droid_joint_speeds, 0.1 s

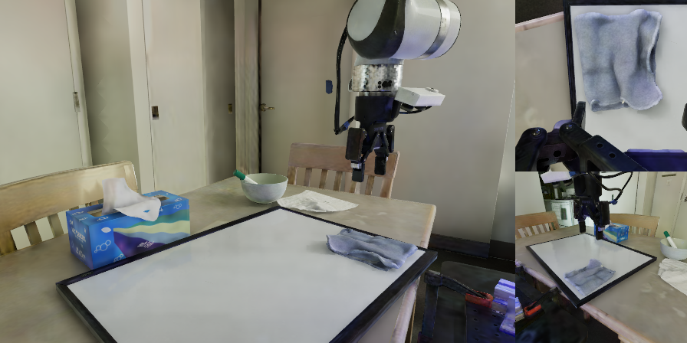R joints -42 -14 14 -161 7 147 -21, 327 -178 165, 0 1 -100, 25 97 1, 88. Camera 182 508 325, 50 -84 -21, -86 -51 0

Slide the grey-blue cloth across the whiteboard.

[-0.01, -0.01, 0.02, 0.00, 0.01, -0.01, -0.01, 0.00]
